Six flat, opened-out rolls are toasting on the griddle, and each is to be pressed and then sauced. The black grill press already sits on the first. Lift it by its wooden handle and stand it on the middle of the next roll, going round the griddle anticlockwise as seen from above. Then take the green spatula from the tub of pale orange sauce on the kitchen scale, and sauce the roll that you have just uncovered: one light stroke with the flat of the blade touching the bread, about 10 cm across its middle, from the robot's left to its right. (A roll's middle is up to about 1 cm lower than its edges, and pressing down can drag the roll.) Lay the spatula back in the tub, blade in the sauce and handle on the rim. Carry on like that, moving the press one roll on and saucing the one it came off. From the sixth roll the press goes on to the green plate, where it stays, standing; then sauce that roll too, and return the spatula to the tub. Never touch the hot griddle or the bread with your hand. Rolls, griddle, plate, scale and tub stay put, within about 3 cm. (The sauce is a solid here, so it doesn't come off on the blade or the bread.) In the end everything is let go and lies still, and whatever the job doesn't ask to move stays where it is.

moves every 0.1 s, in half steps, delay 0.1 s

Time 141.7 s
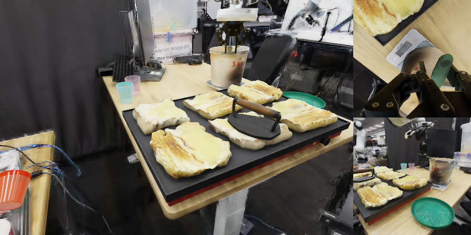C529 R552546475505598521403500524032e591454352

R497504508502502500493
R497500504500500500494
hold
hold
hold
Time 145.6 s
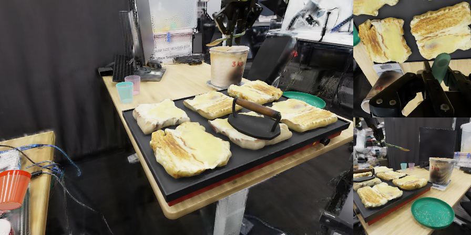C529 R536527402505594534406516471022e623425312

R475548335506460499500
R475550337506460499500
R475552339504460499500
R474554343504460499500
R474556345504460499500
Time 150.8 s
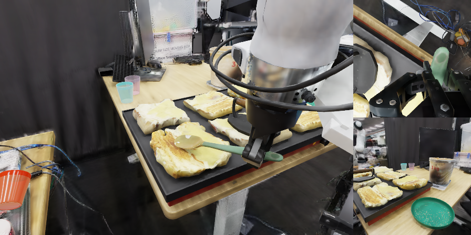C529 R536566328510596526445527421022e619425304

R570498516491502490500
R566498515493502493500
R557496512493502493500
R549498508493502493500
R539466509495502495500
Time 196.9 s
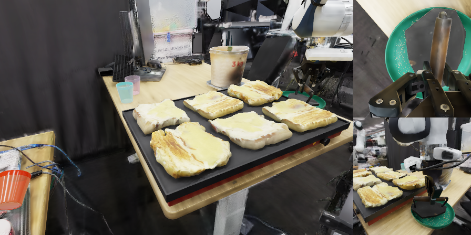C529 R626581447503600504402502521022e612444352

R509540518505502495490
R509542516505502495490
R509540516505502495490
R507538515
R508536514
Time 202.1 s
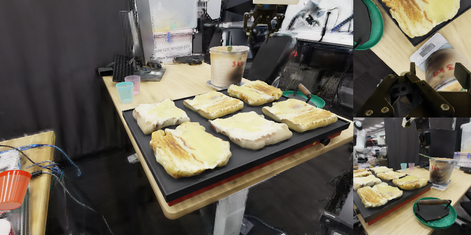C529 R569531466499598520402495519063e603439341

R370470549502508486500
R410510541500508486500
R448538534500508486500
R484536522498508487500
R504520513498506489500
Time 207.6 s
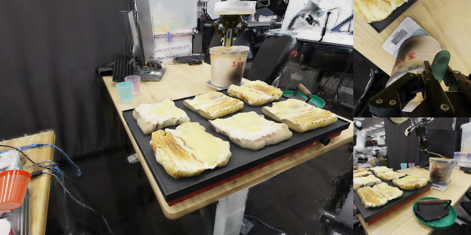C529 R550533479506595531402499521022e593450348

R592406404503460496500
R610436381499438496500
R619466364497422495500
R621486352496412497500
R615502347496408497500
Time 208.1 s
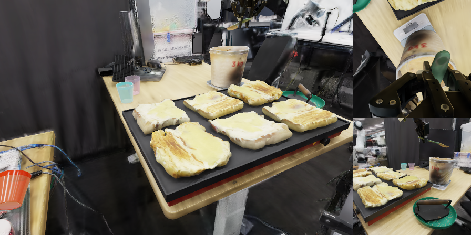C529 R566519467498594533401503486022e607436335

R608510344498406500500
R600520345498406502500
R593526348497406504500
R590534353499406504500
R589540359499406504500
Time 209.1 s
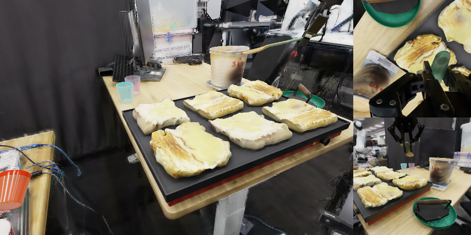C529 R604533427475596511476505403022e639425311

R563584381495406503500
R555590390495410503500
R552594395496414501500
R541582414496440501500
R534572431496464499500
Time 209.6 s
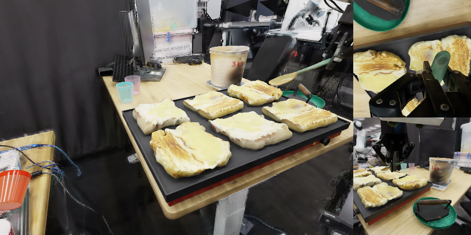C529 R616549410472596497527505404022e643426310

R520548453496482499500
R509530469498490498500
R503518480498494498500
R500514486
R502512486
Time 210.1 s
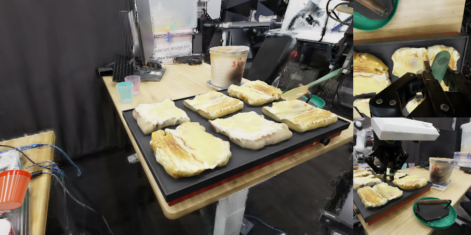C529 R618553406472596493534503406022e644426311

R502512486
R504512487
R504508490
R501504494
hold
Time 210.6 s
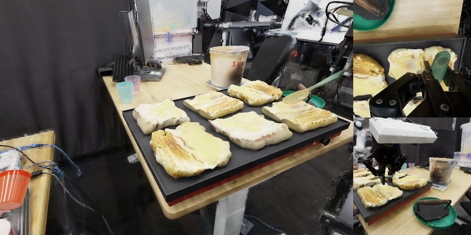C529 R619555405474596492535502406022e644426311

hold
hold
hold
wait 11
R502530500500500498500
R506560503501500496500
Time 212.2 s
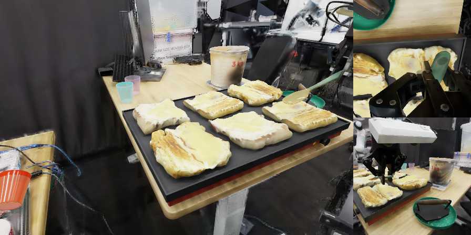C529 R619555405473596493535503406022e644426311

R509572506503500492500
R515574509504500489500
R526556517503500484500
R533536522503500484500
R544520530505500485500
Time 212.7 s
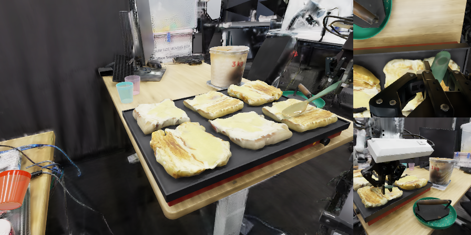C529 R621565404478597495535503406022e639426316

R553512535505500485500
R564508539505498483500
R574506543505498481500
R578506542505498481500
R576508541503498480500
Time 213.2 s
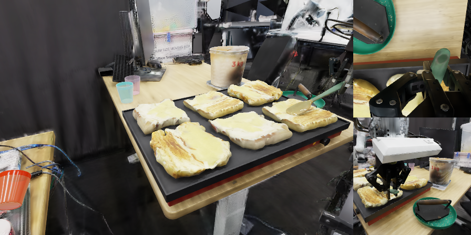C529 R627565408484599498534504406022e637426318

R574508539503498480500
R574508539503498480500
R571508538503498482500
R569508536501496484500
R559508533501496484500
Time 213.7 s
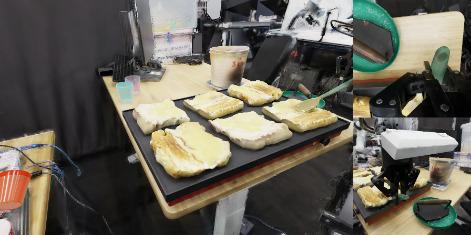C529 R638565413491600502533505406022e634426321

R552508529500496486500
R538472525500496488500
R531436522500496490500
R496394534499514494479
R456360541498532502479
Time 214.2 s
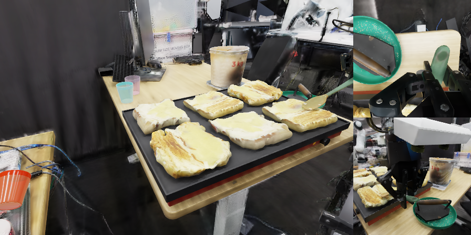C529 R644560417499600503535503406022e635426320

R420354555499558506479
R398360564499576506490
R387382570497586504490
R380402575494592501490
R370422581494594501490
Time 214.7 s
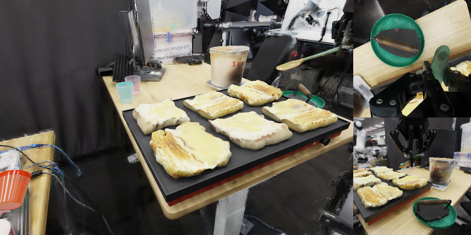C529 R626535429496600507490507401021e638426315

R361436588491596503490
R358450593492596501490
R353460599490598500490
R350470604490598500490
R346476605490596500490
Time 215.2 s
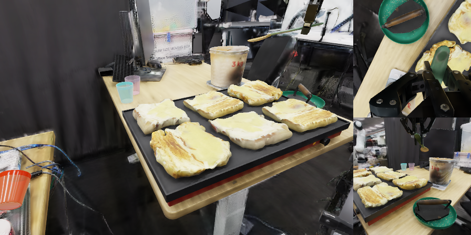C529 R601522444495599510434504425021e625427323

R341488609490596498490
R339496610490594498490
R335510610492594499490
R331522611492594501490
R333552607492594501490
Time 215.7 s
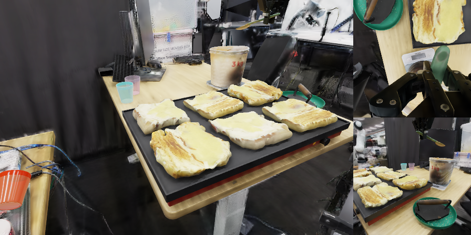C529 R574516461498599511402500478021e605437337

R336576604492594501490
R372618584486568500490
R404652563482542499490
R442654541475520502490
R464640522471510505490
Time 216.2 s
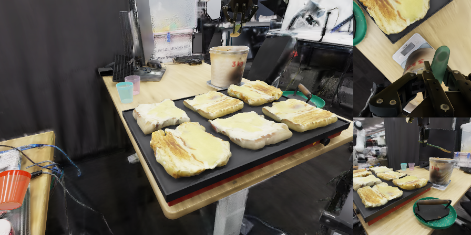C529 R555531474502600507402501521021e591455353

R474606512477504506490
R473580503483500507490
R470552497487498506490
R465536490489498506490
R468526488491498507490
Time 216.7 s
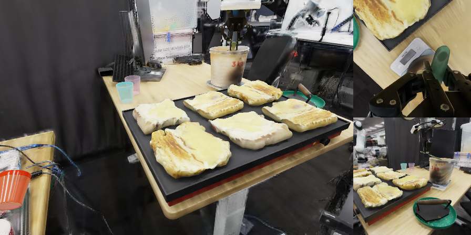C529 R555543477502600501403502523021e589466361

R470526487491498507490
R472528487489498506490
R472528485489498506490
R477524492491498505490
R486518498495498503490
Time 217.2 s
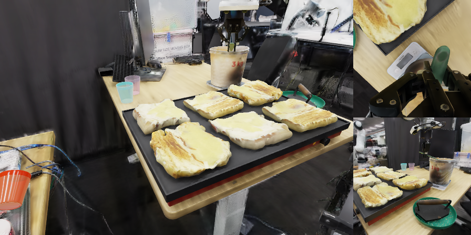C529 R553545475500600498403501523021e589467362

R492510501
R496506501
hold
hold
hold
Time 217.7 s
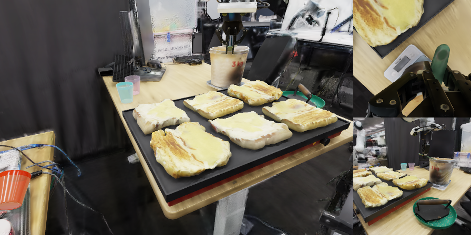C529 R551546475499600497403500522021e589469363

hold
R502498498500498500540
R502496498500500500540
R502496498500500500540
R500496498500500500532
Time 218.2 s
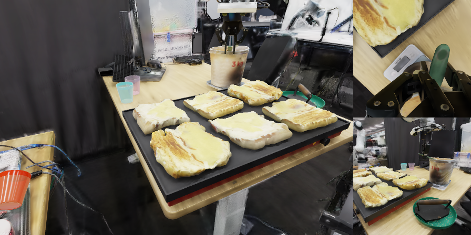C529 R551546475499600497402500522035e589469363

R502476498500500500522
R502458498500500500513
R499422482509500497500
R496394465515500496500
R496384440522502492500
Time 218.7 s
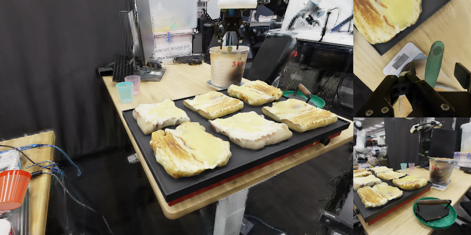C529 R550539476498600499402499521063e589466360

R495388420526502490500
R500418419522504492500
R506446420517504495500
R518480442509506497500
R525500464507506497500
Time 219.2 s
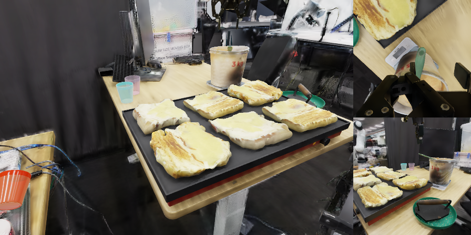C529 R545521466502599512402499520063e588452347

R526508478505506497500
R524510488505504497500
R518506489505504497500
R516502491505504497500
R512502488
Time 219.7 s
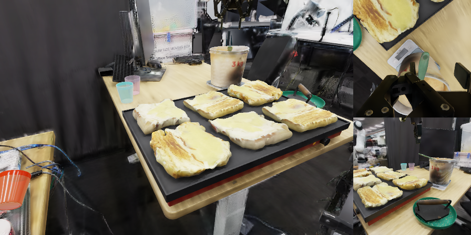C529 R547521465502599513402499521063e590448344

R510506488
R509508493
R507508497
R504504503
R501502504
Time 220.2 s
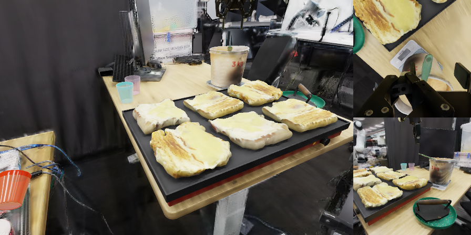C529 R549522463503599513402500522063e590446342

R499500504
R499498504
R499498504
R499498504
R499498504
R497498504
R497500504
R497498504
R497498504
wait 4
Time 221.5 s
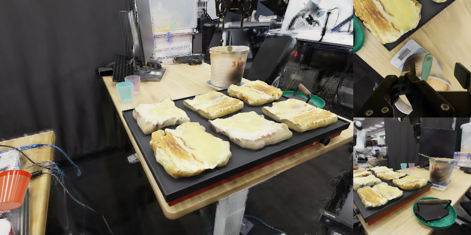C529 R549522463503599513402500522063e590446342

R502504502
R502504502
R502504502
hold
hold
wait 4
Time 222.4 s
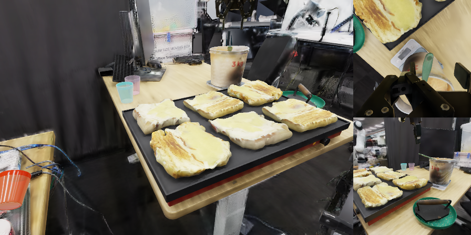C529 R549522464503599514402500522063e590447342

hold
hold
hold
hold
hold
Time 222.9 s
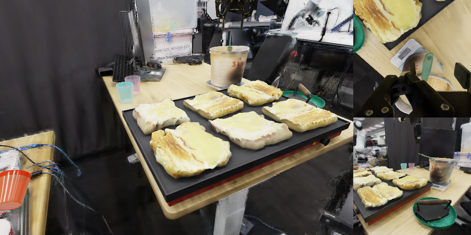C529 R549522464503599514402500522063e590447342

done
